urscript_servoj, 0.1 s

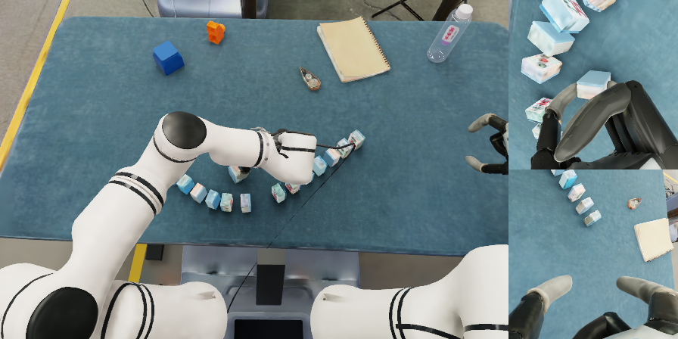R joints -11 -62 26 -98 -103 71 7, 324 -395 220, 45 45 -77, 87 -3 49, 46, tips 5 95 127, -4 135 139, -16 84 83, -30 82 71, -46 85 63. L joints -101 -114 -36 -54 -57 90 89, 342 83 34, -28 -16 -95, 81 49 -32, 34, tips 19 89 125, 37 123 142, 36 81 84, 45 81 68, 59 83 57. Camera -4 7 856, 39 3 -92, 2 -100 -3
servoj([-0.1999, -1.0793, 0.4578, -1.7043, -1.7982, 1.2387, 0.1161]) # right
rq_move(138) # right
set_thumb([0.005, 0.095, 0.127]) # right
set_index([-0.004, 0.135, 0.139]) # right
set_middle([-0.016, 0.084, 0.083]) # right
set_ring([-0.030, 0.082, 0.071]) # right
set_little([-0.046, 0.085, 0.063]) # right
servoj([-1.7670, -1.9970, -0.6220, -0.9368, -0.9969, 1.5755, 1.5538]) # left
rq_move(166) # left
set_thumb([0.019, 0.089, 0.125]) # left
set_index([0.037, 0.123, 0.142]) # left
set_middle([0.036, 0.081, 0.084]) # left
set_ring([0.045, 0.081, 0.068]) # left
set_little([0.059, 0.083, 0.057]) # left

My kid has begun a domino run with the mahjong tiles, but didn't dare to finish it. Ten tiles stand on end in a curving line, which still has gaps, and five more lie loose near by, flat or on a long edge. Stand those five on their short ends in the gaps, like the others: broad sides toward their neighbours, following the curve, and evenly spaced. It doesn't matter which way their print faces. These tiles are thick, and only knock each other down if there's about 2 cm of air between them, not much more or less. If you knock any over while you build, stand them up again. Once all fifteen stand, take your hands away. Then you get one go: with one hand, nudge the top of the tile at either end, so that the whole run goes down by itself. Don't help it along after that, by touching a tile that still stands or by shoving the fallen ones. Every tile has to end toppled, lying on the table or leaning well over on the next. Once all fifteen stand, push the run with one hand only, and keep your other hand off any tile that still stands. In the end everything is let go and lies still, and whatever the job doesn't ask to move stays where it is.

rq_move(119) # right
set_thumb([0.005, 0.095, 0.126]) # right
servoj([-1.7556, -1.9917, -0.6236, -0.9483, -0.9901, 1.5698, 1.5496]) # left
rq_move(207) # left
set_thumb([0.019, 0.089, 0.126]) # left
